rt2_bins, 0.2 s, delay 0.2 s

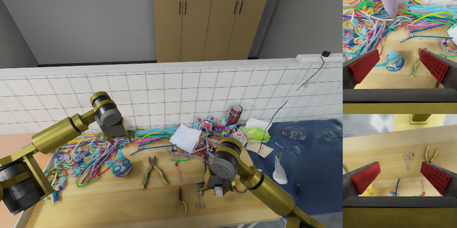R 359 -188 131, 0 -1 -100, 0 100 -1, 81. L 589 245 211, 25 4 -97, 15 -99 0, 80. Base. Camera 63 0 883, 74 -1 -67, -1 -100 1

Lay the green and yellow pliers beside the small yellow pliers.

0 128 128 128 128 128 128 0 126 100 92 128 128 131 0 128 128 128
